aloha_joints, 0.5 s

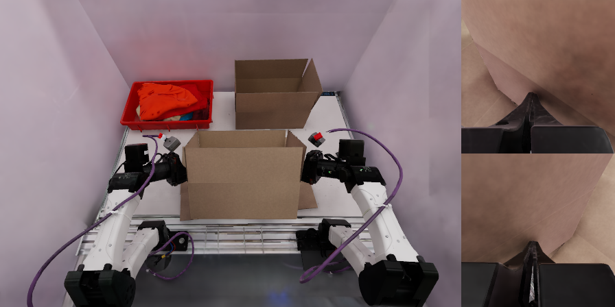R joints -4 52 41 -43 -54 -13, 197 -184 170, 39 78 -49, 61 -62 -50, 0. L joints 2 49 41 -41 52 8, 197 180 175, 43 -78 -46, -59 -63 50, 0. Camera -122 25 855, 51 2 -86, 0 -100 -2
[0.030, 0.859, 0.710, -0.712, 0.905, 0.136, 0.00, -0.064, 0.903, 0.719, -0.751, -0.937, -0.221, 0.00]

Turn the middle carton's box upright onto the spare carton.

[-0.026, 0.792, 0.612, -0.191, 0.937, 0.118, 0.00, -0.116, 0.841, 0.621, -0.236, -1.093, -0.214, 0.00]
